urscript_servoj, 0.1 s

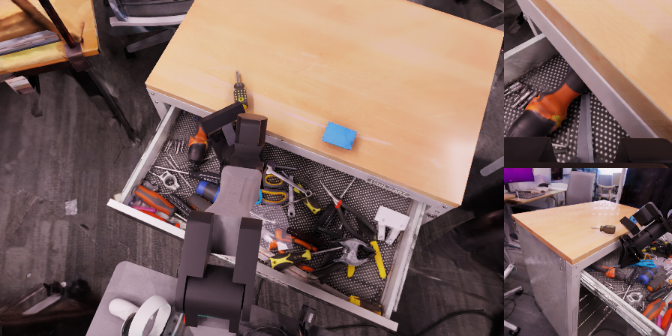R joints 19 122 72 -2 -26 -27, 435 210 -108, 38 60 -71, 83 -56 -3, 17. Camera 148 1 763, 31 16 -94, 45 -89 0
servoj([0.3309, 2.1314, 1.2627, -0.0382, -0.4576, -0.4771])
rq_move(196)

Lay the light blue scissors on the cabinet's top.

servoj([0.3313, 2.0497, 1.2473, -0.1178, -0.4558, -0.4761])
rq_move(249)
